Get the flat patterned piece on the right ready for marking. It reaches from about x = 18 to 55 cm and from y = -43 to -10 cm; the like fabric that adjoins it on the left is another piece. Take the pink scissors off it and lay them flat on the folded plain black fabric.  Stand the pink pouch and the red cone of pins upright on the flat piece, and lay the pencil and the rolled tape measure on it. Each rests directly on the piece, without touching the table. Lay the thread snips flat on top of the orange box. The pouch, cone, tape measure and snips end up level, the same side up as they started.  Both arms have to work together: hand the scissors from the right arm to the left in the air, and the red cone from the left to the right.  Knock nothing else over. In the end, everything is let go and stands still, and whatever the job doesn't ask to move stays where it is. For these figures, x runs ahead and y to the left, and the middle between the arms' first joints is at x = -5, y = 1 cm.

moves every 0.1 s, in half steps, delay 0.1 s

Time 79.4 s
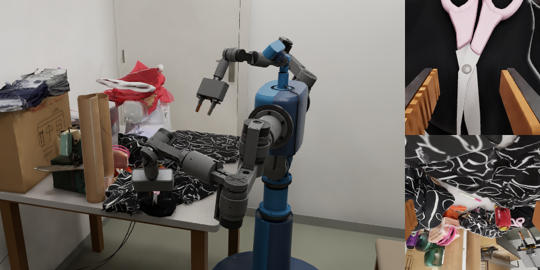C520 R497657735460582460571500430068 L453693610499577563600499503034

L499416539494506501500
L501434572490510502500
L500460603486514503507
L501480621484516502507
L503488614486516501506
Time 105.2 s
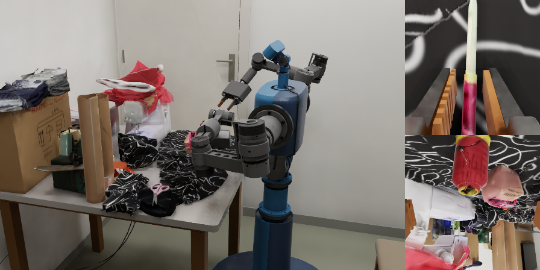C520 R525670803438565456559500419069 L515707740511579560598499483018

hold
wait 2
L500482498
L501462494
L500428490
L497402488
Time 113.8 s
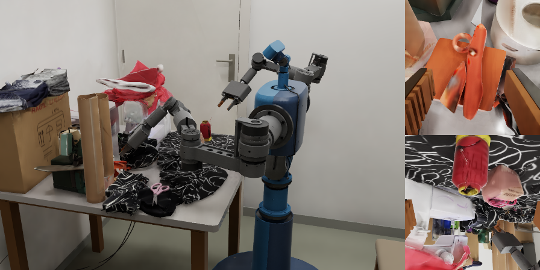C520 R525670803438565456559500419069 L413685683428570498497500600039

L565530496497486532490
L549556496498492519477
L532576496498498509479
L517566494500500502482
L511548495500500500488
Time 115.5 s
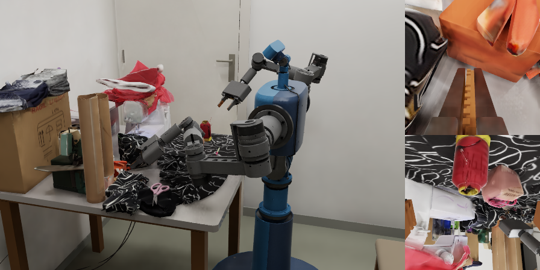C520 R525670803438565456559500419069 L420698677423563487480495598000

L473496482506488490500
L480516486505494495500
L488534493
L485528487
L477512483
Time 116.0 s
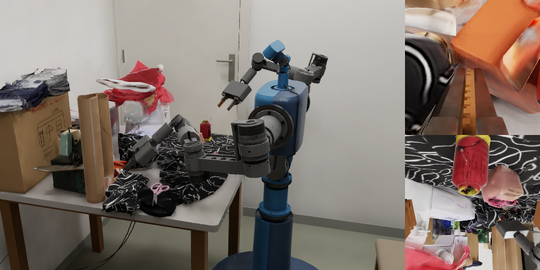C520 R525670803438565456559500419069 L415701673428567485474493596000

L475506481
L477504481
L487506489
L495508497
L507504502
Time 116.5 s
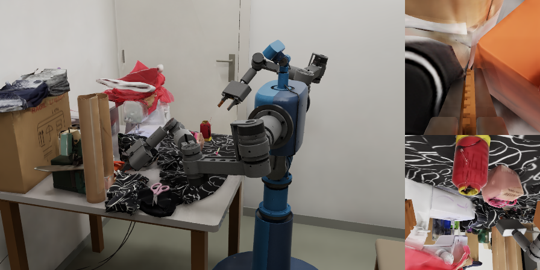C520 R525670803438565456559500419069 L409702669428567485473493596000

L514500505
L516500508
L517500512
L516500517
L517500519
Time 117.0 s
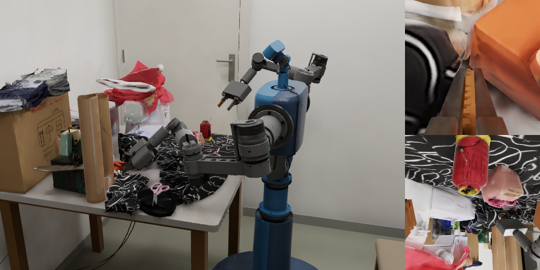C520 R525670803438565456559500419069 L412702671428567485473493596000

L516492515
L515482511
L521480509
L526482512
L515492509
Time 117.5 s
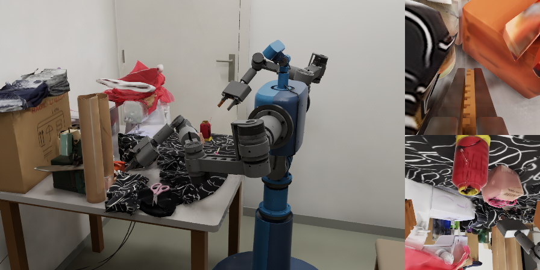C520 R525670803438565456559500419069 L417700674428567484472493596000

L505498503
hold
hold
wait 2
L485506491
L471512482
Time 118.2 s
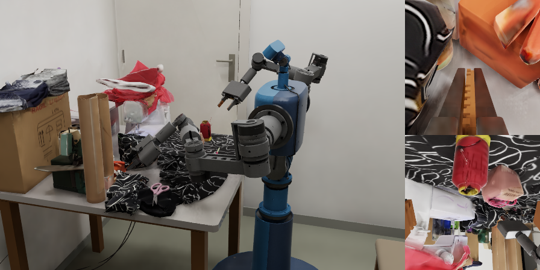C520 R525670803438565456559500419069 L418699675427567485473493596000

L465512476
L465512474498498500500
L471510474
L478508479
L486508487
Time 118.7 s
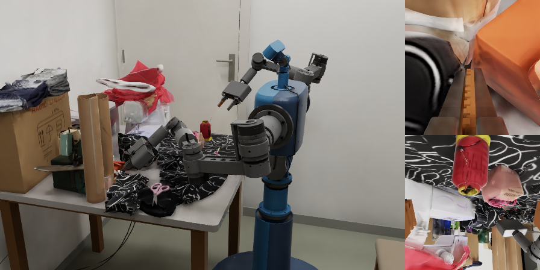C520 R525670803438565456559500419069 L411701670428567484472493596000

L497508495
L502504500
L502502501
L507500511
L512500516
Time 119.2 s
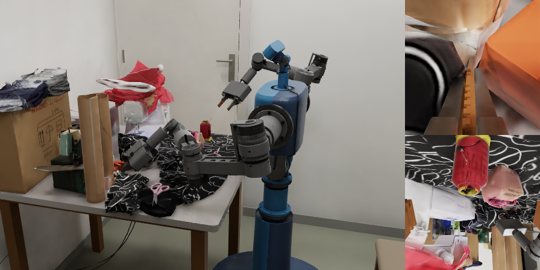C520 R525670803438565456559500419069 L409702669427567483472493596000

L514500517
L513500518
L512500516
L514500515
L513492511
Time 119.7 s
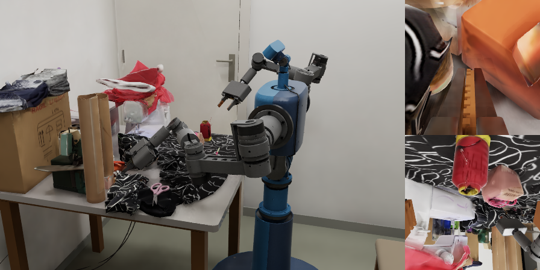C520 R525670803438565456559500419069 L413703673427567484472493596000

L514482507
L518480506
L520482507
L514490505
L504498501
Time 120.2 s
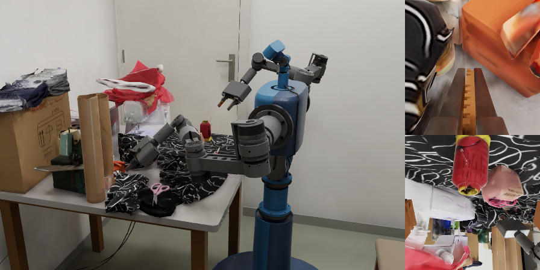C520 R525670803438565456559500419069 L417700674428567483472494596000

hold
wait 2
L485504491
L473508482
L470512477
L469512475502500501500
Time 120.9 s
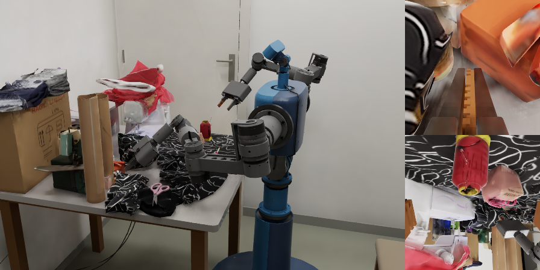C520 R525670803438565456559500419069 L415700673427567484472493596000

L474510478
L478508479
L489508488
L497508497
L500508500
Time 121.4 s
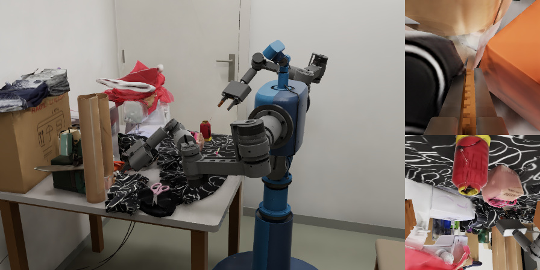C520 R525670803438565456559500419069 L409702668427567484472492596000

L500506500
L502502501
L503500503
L506500509
L512502514
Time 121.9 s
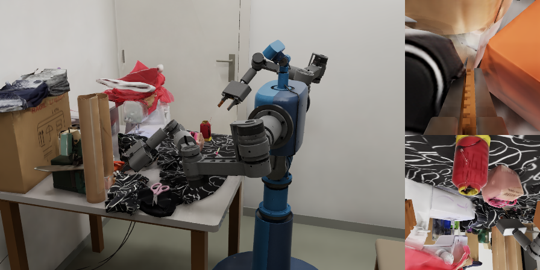C520 R525670803438565456559500419069 L409703669427566484473492596000

L514500517
L514500517
L513500518
L512500516
L513490509
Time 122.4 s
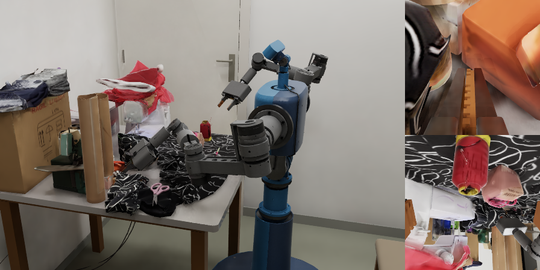C520 R525670803438565456559500419069 L412703673427566485473492596000

L510478506
L516476506
L525480508
L515490504
L504496501
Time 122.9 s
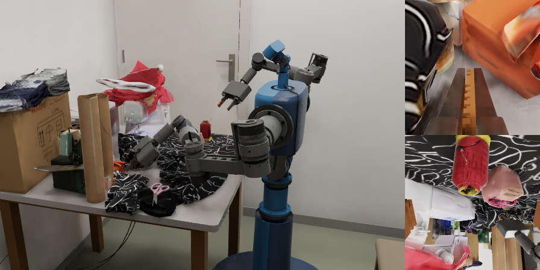C520 R525670803438565456559500419069 L417700674427566484472493596000

hold
hold
hold
L488504493498498500500
L478510485497496503500
L472512480497494503500
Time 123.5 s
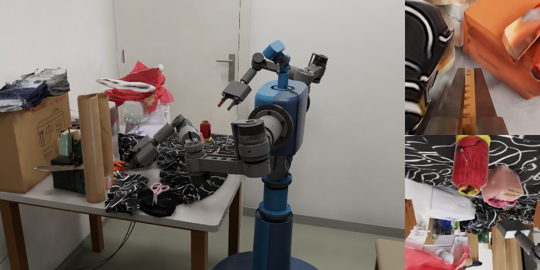C520 R525670803438565456559500419069 L416699673427566483471493595000

L470514479499494502500
L475510481
L479506482499498502500
L481504482
L484504483
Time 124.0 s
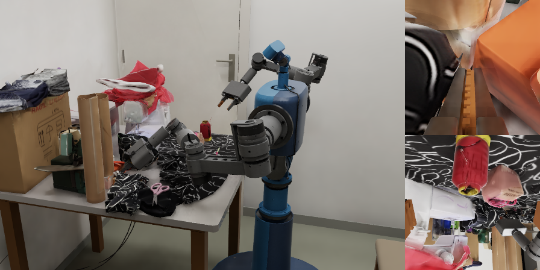C520 R525670803438565456559500419069 L410702669426564480468493595000

L489502490
L497500497
hold
hold
L498500499501506496500
L497502497502512491500
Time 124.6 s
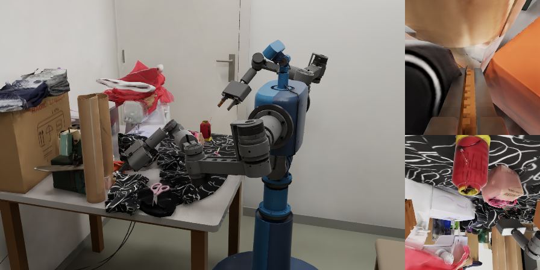C520 R525670803438565456559500419069 L408702667426564480469494595000

L497502495502512491500
L497502495502514491500
L497502495504514491500
L497500495504512491500
L497502497501508494500
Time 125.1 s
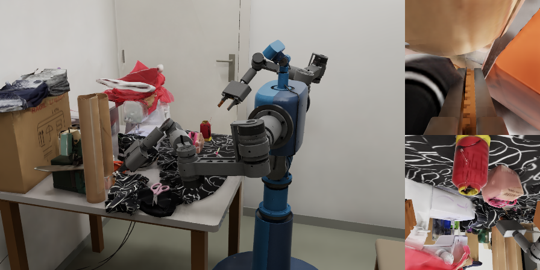C520 R525670803438565456559500419069 L407702667430570491481493598000

L497508497
L500508500
L500506500
L502504501
L504502501
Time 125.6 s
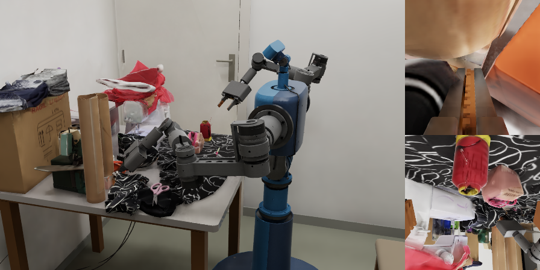C520 R525670803438565456559500419069 L407702667430571493484494598000

L511502503
L516502506
L517502510
L517502512
L518502514
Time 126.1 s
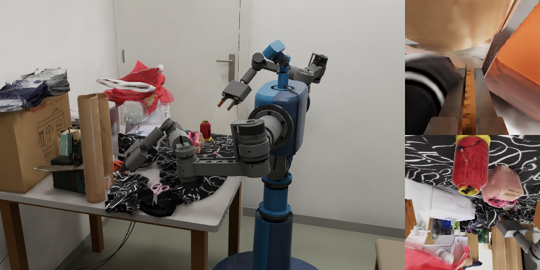C520 R525670803438565456559500419069 L408702667430571492483494598000

L516502517
L509502512
L503504503
L502502500
hold
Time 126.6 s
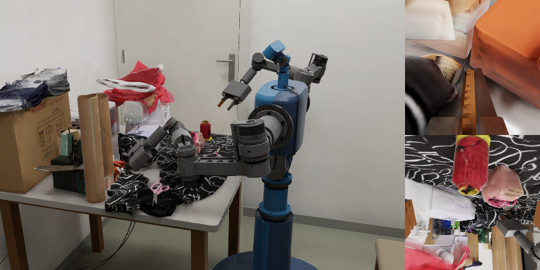C520 R525670803438565456559500419069 L411703670430571492483494598000

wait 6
L498498499
L498496499
L497494497
L497492497
L498494499
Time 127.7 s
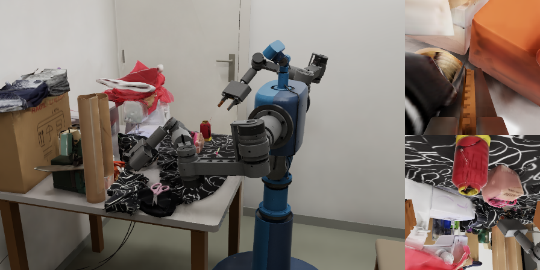C520 R525670803438565456559500419069 L412703670431572493483494598000

hold
hold
hold
hold
hold
